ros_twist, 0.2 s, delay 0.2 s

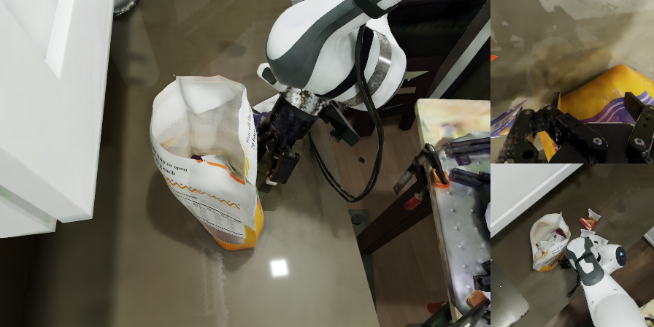R 528 -47 44, 39 45 -80, -20 89 41, 88. Camera 533 227 630, 3 -45 -89, -100 -7 0

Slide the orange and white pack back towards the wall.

twist: {linear: {x: 0.101, y: 0.008, z: 0.000}, angular: {x: 0.01, y: -0.01, z: -0.14}}
gripper: {position: 0.088}
